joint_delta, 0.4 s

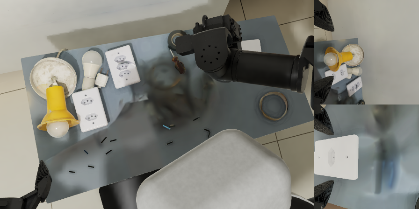R joints -52 -28 89 -78 41 71 88, 416 -301 12, -9 -43 -90, 98 -21 0, 92. L joints 55 6 48 -161 28 48 -34, 274 328 255, 80 -24 -55, -27 -96 2, 92. Camera 151 47 1141, 17 -5 -98, -30 -96 0

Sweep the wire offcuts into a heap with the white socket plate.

R503508503510501502498467
